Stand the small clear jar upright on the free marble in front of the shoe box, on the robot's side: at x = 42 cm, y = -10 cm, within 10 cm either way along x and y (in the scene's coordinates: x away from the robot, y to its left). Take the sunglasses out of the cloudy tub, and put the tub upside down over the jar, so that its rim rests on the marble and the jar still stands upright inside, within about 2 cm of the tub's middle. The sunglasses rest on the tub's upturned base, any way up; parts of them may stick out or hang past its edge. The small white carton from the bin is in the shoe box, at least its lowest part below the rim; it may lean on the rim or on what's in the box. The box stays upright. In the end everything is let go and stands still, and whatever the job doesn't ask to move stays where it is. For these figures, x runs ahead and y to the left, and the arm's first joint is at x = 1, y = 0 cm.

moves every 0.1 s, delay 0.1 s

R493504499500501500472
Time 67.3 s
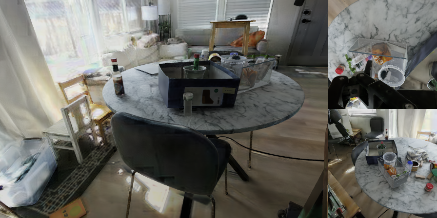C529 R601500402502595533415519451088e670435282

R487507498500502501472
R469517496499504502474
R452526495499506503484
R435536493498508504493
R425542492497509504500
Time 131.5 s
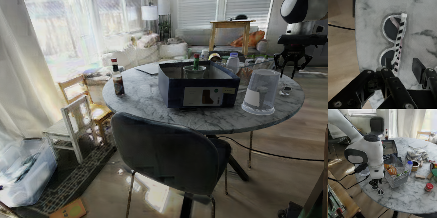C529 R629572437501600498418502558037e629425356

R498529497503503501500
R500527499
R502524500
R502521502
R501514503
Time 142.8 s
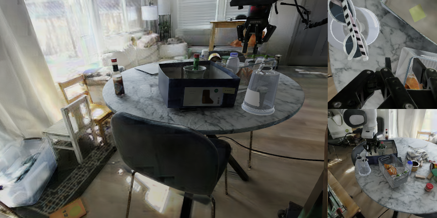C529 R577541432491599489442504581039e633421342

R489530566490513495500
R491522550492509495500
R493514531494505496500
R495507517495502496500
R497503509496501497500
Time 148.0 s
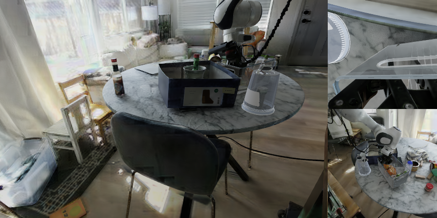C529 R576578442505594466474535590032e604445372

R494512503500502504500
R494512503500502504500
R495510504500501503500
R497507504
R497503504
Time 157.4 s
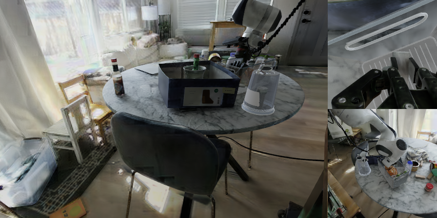C529 R571576453452584474485521597022e616444379

R494469506503515520490
R496467506505517519490
R497466507506518518490
R498466508507519517490
R499464507507519516490
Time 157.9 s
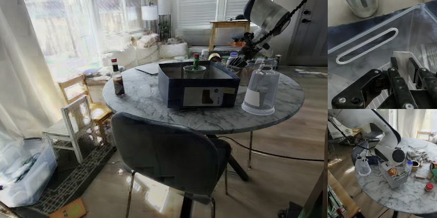C529 R567569460428569491502515599022e622441379

R499461506507519515490
R502445500504513506490
R504431494501508498490
R504420490499504492490
R504417486497502489490
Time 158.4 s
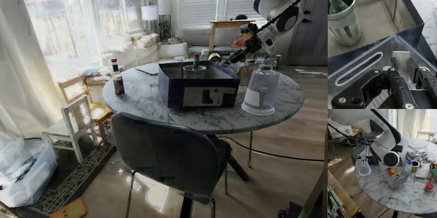C529 R566554466421561506516511598022e626435373

R505432483497502489490
R507451482497502490490
R510475482498501492490
R511491484498501494490
R511499486498501495490
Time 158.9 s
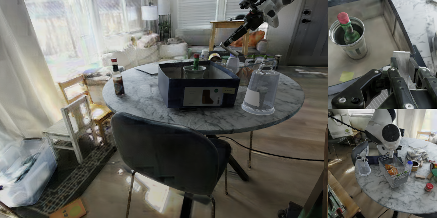C529 R565535465425566506518511598022e629428362

R511500488498501495490
R510499489499501495490
R509498490499501495490
R507496490499501497490
R504495492
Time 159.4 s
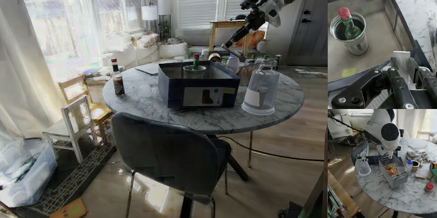C529 R567536463428569505519512597022e629427360

R502496494
R501498497
hold
R499502501
R499502502
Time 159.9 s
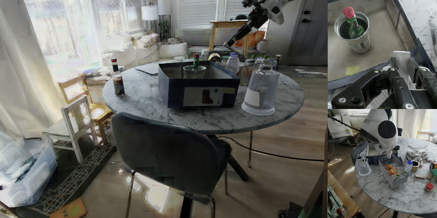C529 R568535461428569506520513597022e630425358

R499502502
R499502503
R499502503
R499502503
R499502503
R499502503
R499501503
R499501503
R499500503
R499499503
R499499502
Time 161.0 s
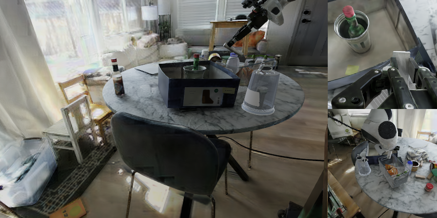C529 R568535461428569505520513597022e630426358

hold
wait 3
R497492496500500498490
R495485492499500497490
R487469479496501492490
R479454465494503489490
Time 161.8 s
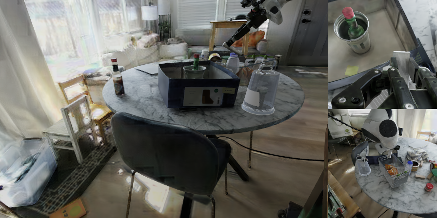C529 R566534461430571504519514597022e630425356

R467451446492504485490
R459455431492505484490
R459474421492506483490
R462492418492506484490
R471520427492506484490
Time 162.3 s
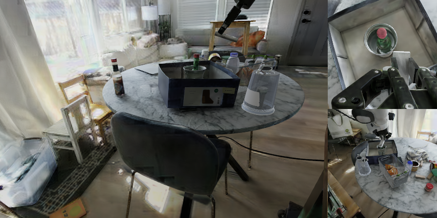C529 R548520440445584498526520595022e630421344

R478540437492506484490
R486557454493505486490
R491566467494504489490
R495570483496503493490
R498572493498502496490
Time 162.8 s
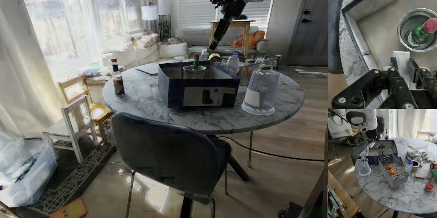C529 R539537422459591492533523592022e626421344

R498572498499502498490
R495570498
R494566497
R494562497
R494552499
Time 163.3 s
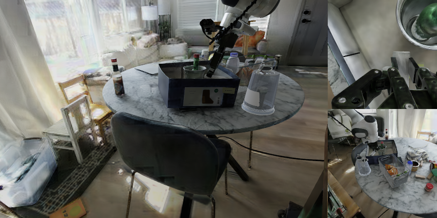C529 R539563421461592492535523591022e617428355

R493543501
R493533502
R493527502
R495516502
R497508502
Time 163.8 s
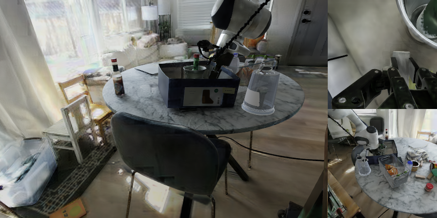C529 R537577421462592492535523591022e611434362

R499502502500500501514
R499499502501500502514
R500499501500500501514
R501500500500500501509
hold
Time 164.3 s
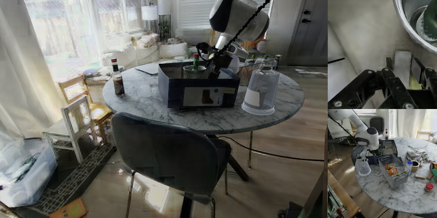C529 R536577422461592492535523591036e610435364

hold
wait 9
R502492499
R502485499
R504464499
R506445499
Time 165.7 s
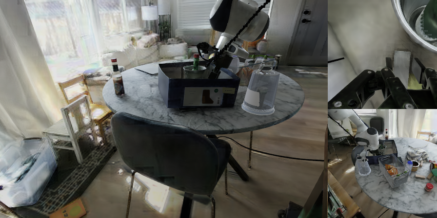C529 R536576423460591493535523591037e612433362

R510424496
R513410492
R515405489499500498513
R515405487499500498513
R514417486499501497510
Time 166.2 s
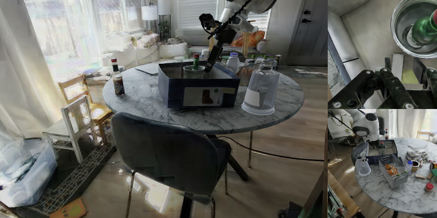C529 R537547425458590493533523592048e620425351

R512429486498501497500
R511449487498501496500
R509465490498501496500
R508481493499501496500
R506490495499501496500
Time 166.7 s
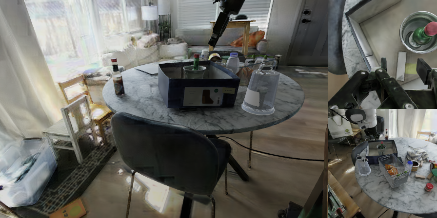C529 R539527423458590493533523592050e629420340

R506496496498501496500
R505497496498501496500
R505497497498501497500
R505497497499501497500
R503496498
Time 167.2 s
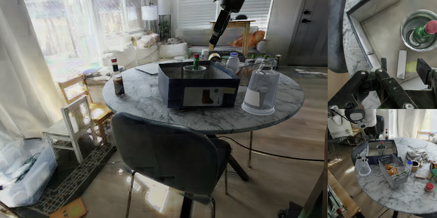C529 R540527422459591492534523591050e630420339

R501495498
R500496498
R499498499
hold
hold
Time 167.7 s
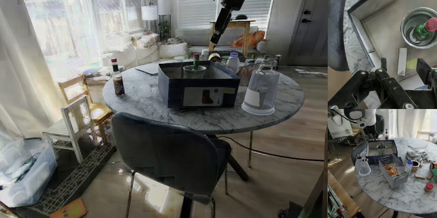C529 R540526421460591492535523591050e630419338

hold
hold
hold
hold
hold
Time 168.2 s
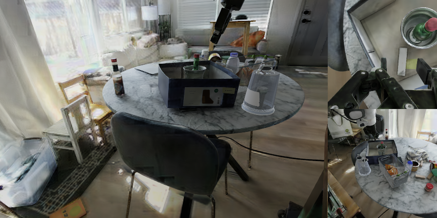C529 R540526421460591492535523591050e630419338

hold
hold
hold
hold
hold
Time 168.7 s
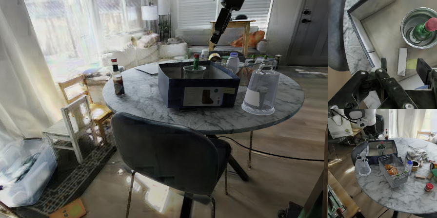C529 R540526421460591492535523591050e630419338

hold
hold
hold
hold
hold
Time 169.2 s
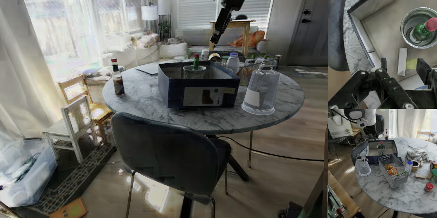C529 R540526421460591492535523591050e630419338

done
